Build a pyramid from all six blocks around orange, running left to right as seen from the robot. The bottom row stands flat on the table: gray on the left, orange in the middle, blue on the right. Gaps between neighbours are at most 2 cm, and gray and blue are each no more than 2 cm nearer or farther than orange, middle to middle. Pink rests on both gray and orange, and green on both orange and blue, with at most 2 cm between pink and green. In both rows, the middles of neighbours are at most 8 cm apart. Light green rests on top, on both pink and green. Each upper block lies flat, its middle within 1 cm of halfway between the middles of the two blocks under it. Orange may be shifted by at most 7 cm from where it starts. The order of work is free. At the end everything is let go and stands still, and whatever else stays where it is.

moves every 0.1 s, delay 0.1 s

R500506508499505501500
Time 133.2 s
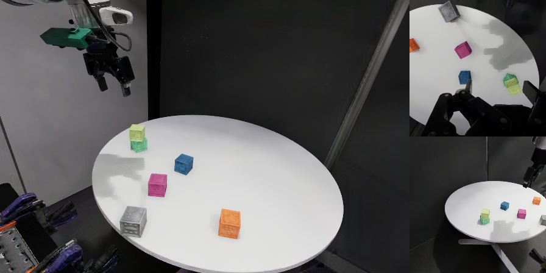C527 R444553398514598513413506549088e376454292

R499513516499511502500
R499521527498516503500
R501526538498520503500
R504526539498518502500
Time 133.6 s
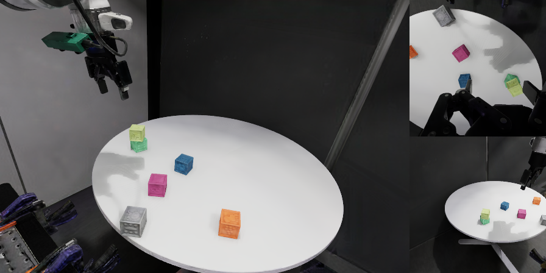C527 R442558402513599510419505559088e379453297

R506528542498518502500
R507529544498518502500
R507529546498518503500
R507521536499513502500
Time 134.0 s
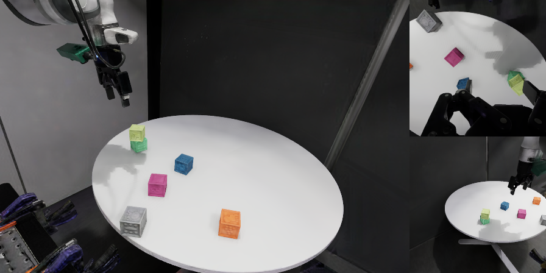C527 R441566412512599506430504572088e386453309

R507522537499514502500
R507523539499515502500
R506526543499517502500
R505520535500513501500
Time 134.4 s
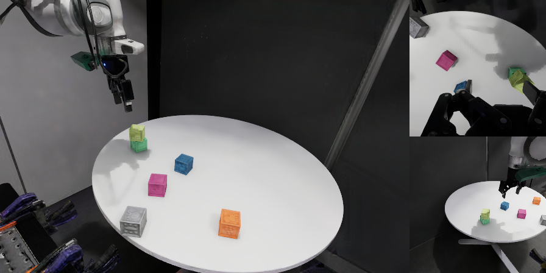C527 R441573421509600503441503581088e394455320

R505523537500513502500
R504524539500515502500
R503527544500517502500
R502521536500513501500
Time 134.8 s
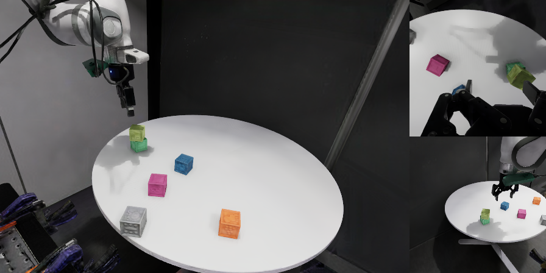C527 R442580429507600501453502588088e401458329

R501524538500513502500
R501525540500514502500
R502527544500516502500
R503521536499513501500
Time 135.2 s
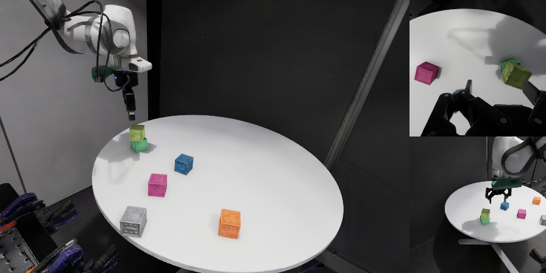C527 R441587438504600501465501594088e406463338

R504522534499513501500
R504519530499513501500
R504517528499513501500
R503515526499512501500
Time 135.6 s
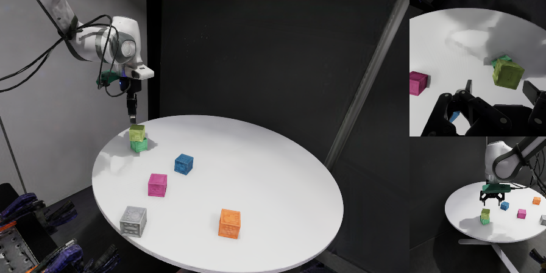C527 R441594446502600501476499597088e410469346

R503512521499510501500
R502509518498509501500
R502507515498508500500
R501506514498508500500
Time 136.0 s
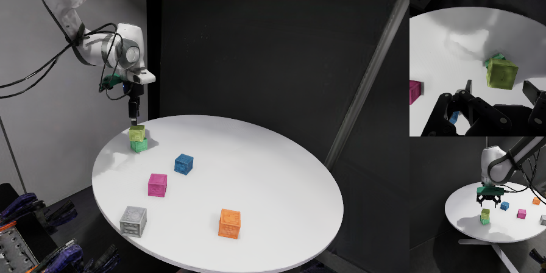C527 R441598451501600501484499599088e412473350

R501505513499508501500
R501505512499507501500
R501505511499507501500
R500504510499506501500
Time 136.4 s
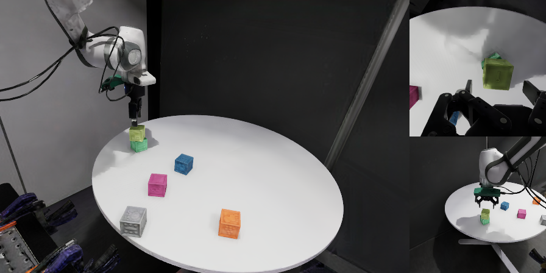C527 R442600453500600501490499599088e413475352

R500502508498505501500
R499500506498504501500
R500499505498503500500
R500498504
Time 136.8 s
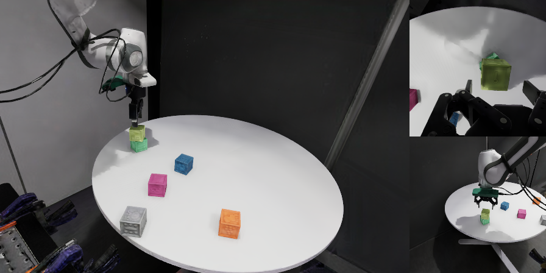C527 R442600454500600501492499600088e413476354

R500498503
R499499503
R499500502
hold
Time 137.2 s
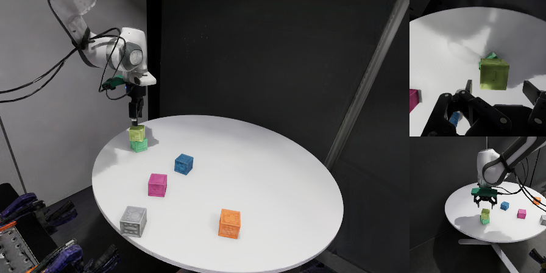C527 R441600455500600500494500600088e412477354

hold
hold
hold
hold
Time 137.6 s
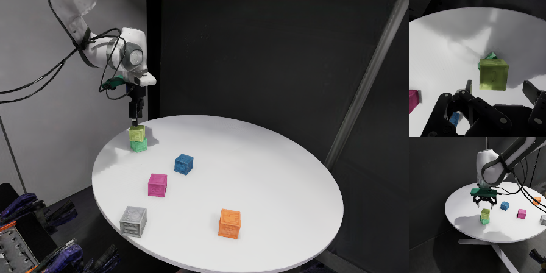C527 R442600455500600500494500600088e413477355

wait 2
R501506500
R501513500
R501524500
R502532501
R502533503
R502531505
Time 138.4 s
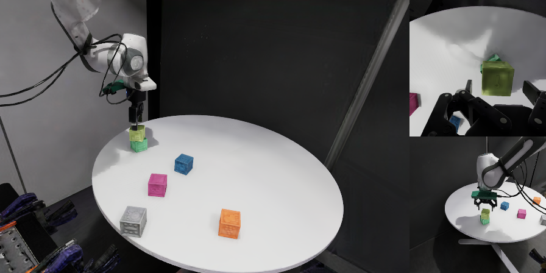C527 R441607454499600498495502600088e414480357

R502522505503499499460
R503514506503499499460
R503506504502499499460
R503501503502499498460
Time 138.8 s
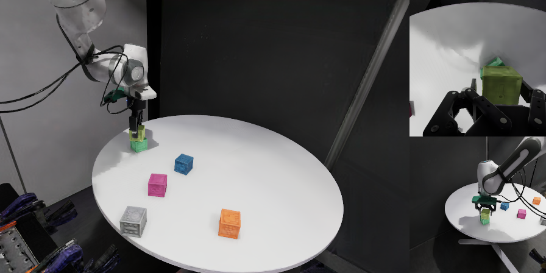C527 R441613454498600498495501600064e415482359

R502499502502499498460
R502498501502499498460
R502499500502499498460
R502499500502499498460
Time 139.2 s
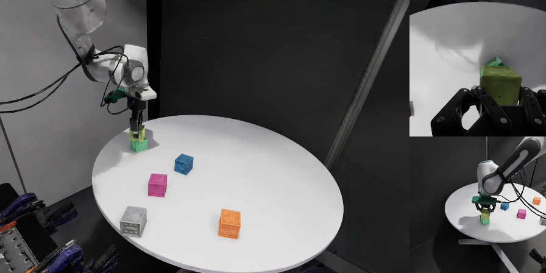C527 R441613454498600499495501600049e415483359

R501489497502499498460
R500479495
R502461492502504498490
R503446488501509499490
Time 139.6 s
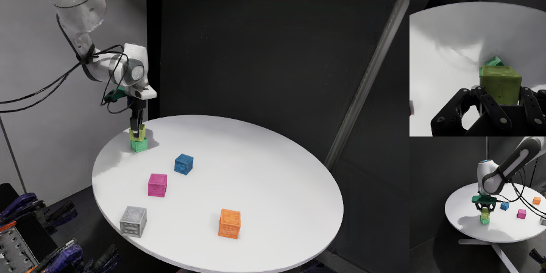C527 R442610455499600500495500600049e414481358

R510447475500514499490
R516454463500516499490
R519468458500516499490
R520485452500516500490
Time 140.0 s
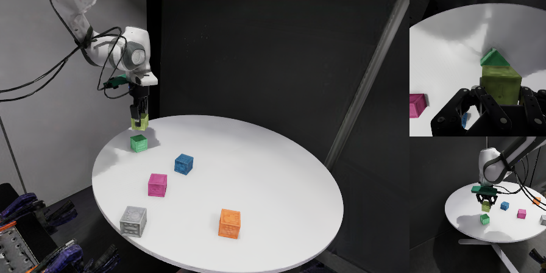C527 R447597451500600501510500600049e412475352

R520498448500516500490
R520505448500516500490
R518514452501516500490
R516521457502516499490
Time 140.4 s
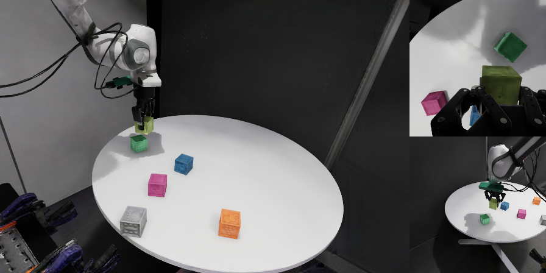C527 R454598439499600498526502597049e412471347

R514526460502516499490
R508518471502512499490
R506518476502511499490
R505518482503511499490
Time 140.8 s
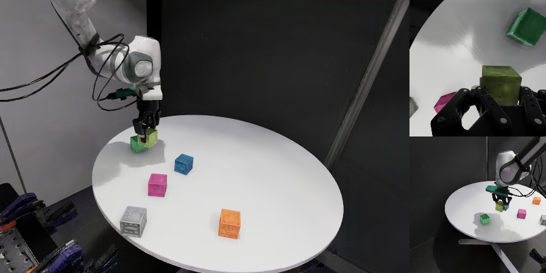C527 R458605430499600498539502592049e413470346

R505520484503511499490
R505520485502510499490
R504517488502508499490
R503514490502507499490
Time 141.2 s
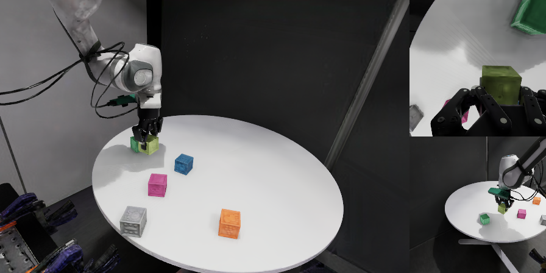C527 R460610426499600498548502587049e414471347

R502512492502507499490
R501511493502506500490
R501510493502506500490
R501510494502505499490
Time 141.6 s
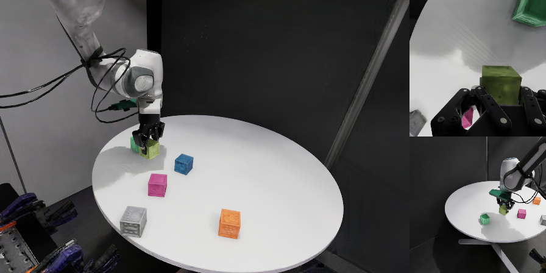C527 R461613424499600498554502584049e415472348

R502510493502505499490
R501508494502504499490
R500506495502503499490
R499503497502502499490
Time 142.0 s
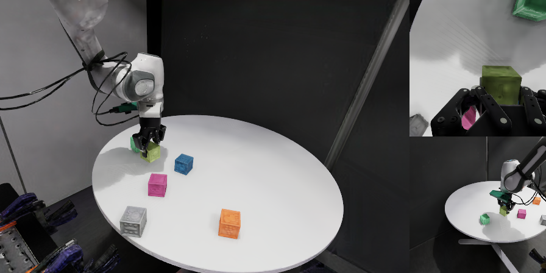C527 R462615423499600498557502582049e416473348

R498502497
R498501498
R498501497
R497501497
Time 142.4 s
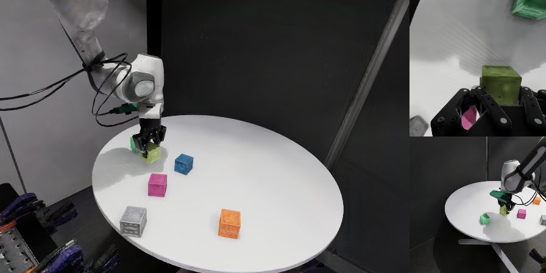C527 R462616423499600499558501581049e416473348

R498500497
R498498498
R499497499
R499496499
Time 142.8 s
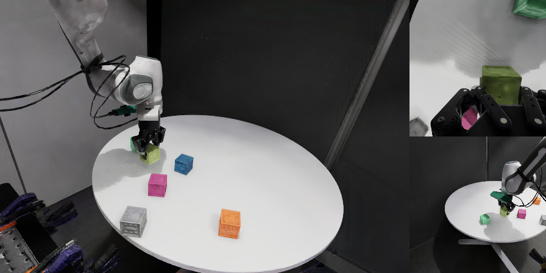C527 R462617422500600500558500581049e416473348

R499496499
R499497499
hold
hold
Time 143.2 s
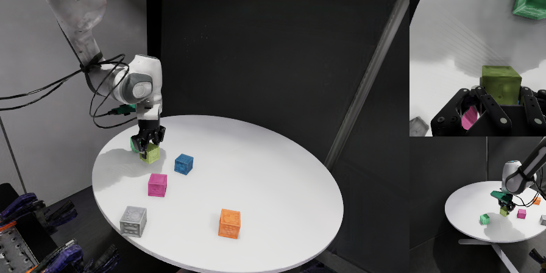C527 R461616422500600500558500581049e416473348

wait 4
R500510502
R500519503
R500529503
R500537504
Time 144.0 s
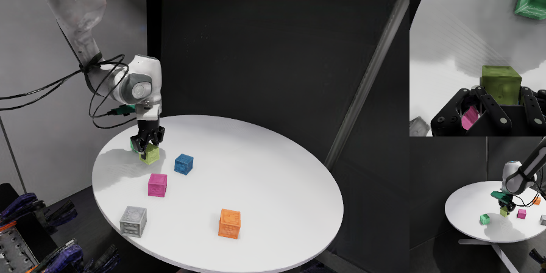C527 R461618422500600500558500581049e416474349

R501532504
R502525505
R503516506
R504510508
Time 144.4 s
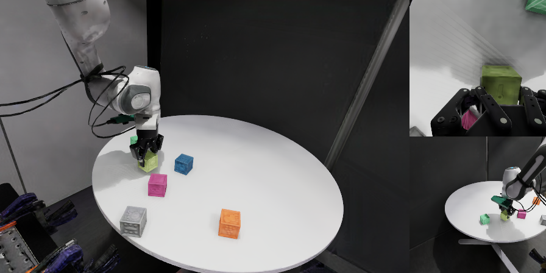C527 R460625421499600499558501581049e418476351

R505507508501499499539
R505506508501499499539
R504505508501499499539
R504505507501499500531
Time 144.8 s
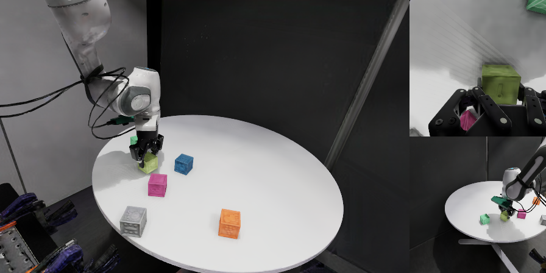C527 R460625421499600500558500581066e418477351

R503494505501499500521
R502483502501499500512
R502463502500497500500
R502446501500495500500
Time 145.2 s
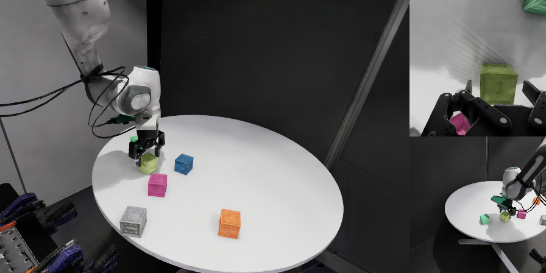C527 R461622422500600501558499581088e417475350

R520441501499492500500
R538442503499490500500
R550463502499489501500
R557484502499490501500
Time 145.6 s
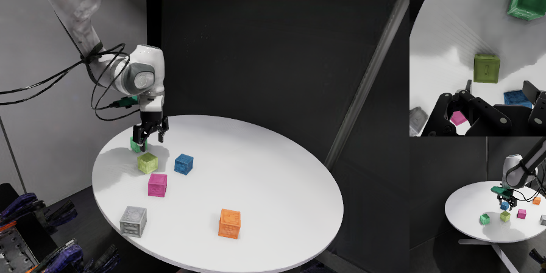C527 R467605423501600501554498584088e415470344

R556503503499490501500
R542511505499492502500
R537520508498492502500
R533522509498492502500
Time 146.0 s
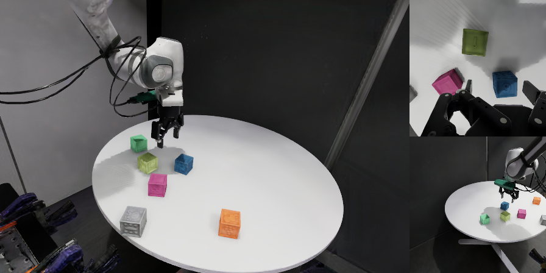C527 R481603422501600502549498587088e419472343

R532522510499492502500
R530521508499492501500
R526518507499493501500
R521516507499494501500
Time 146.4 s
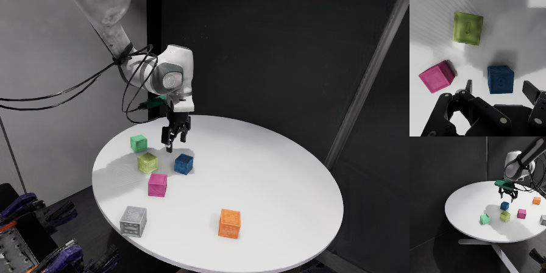C527 R488608423501600501545499589088e424476346

R518514506499494501500
R516513506499494501500
R516513505499494501500
R516513504499495501500
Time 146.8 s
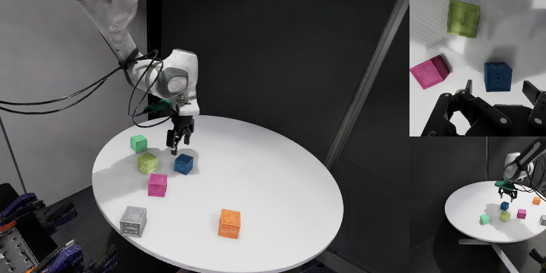C527 R491610423501600502542498591088e426478347

R515514504499495501500
R514513504499495501500
R512511504499495501500
R510509504499496501500
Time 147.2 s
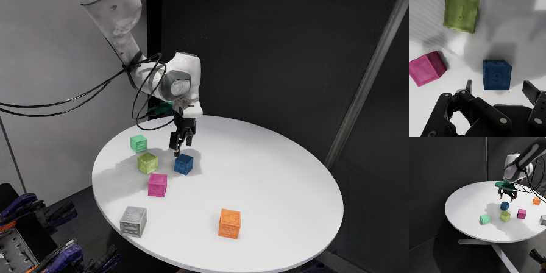C527 R493611424501600501541498591088e427480348

R508508503499496501500
R507507503499497501500
R507507503499497501500
R507507503499497501500
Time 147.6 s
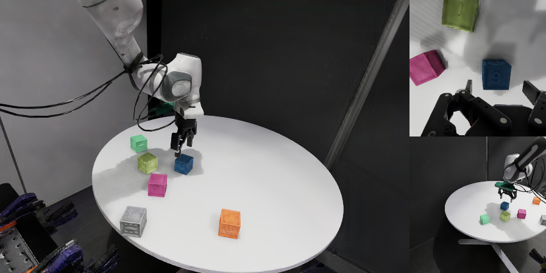C527 R493612424501600501540498592088e428481348

R506506502499497501500
R505505502
R503503501
hold
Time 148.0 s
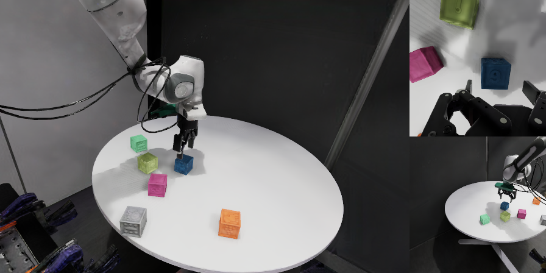C527 R495614424500600501538500593088e429483349

hold
R498498500
R498498500
R498498499
R498498499
R498498499
R498498499
R498498499
R498498499
R499505500500501500500
R500512501
R500523501
R500534501
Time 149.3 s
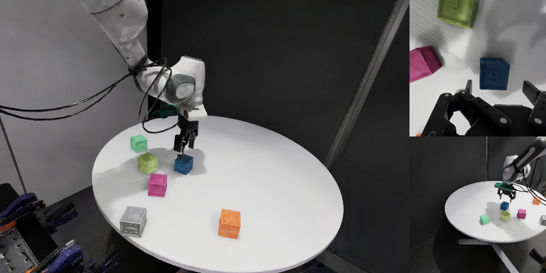C527 R495615425499600500538500593088e430484350

R501537502
R503536504
R505528506501501498460
R506520507501501498460
